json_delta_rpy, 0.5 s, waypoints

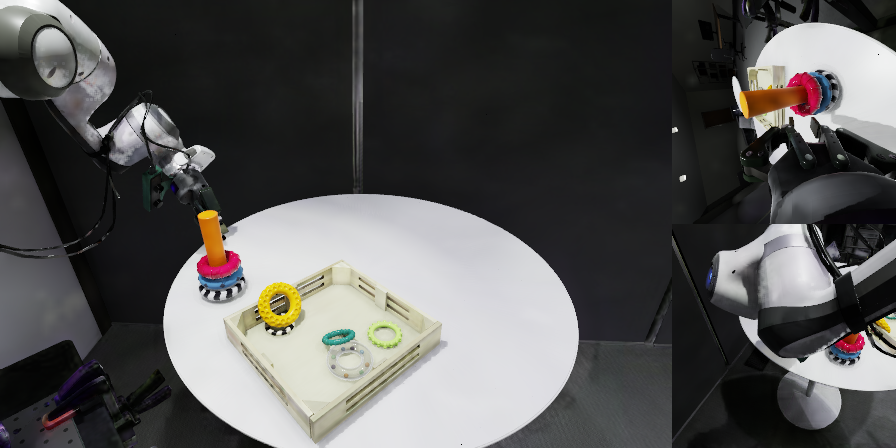R 531 246 112, 2 -80 -60, 4 60 -80, 35. Camera 191 -506 568, 60 64 -49, 72 -69 -2

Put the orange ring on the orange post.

{"arm": {"position": {"x": 37.9, "y": -127.8, "z": 11.5}, "rotation": {"roll": 33.1, "pitch": 6.2, "yaw": -10.9}, "grip": 0.41}}
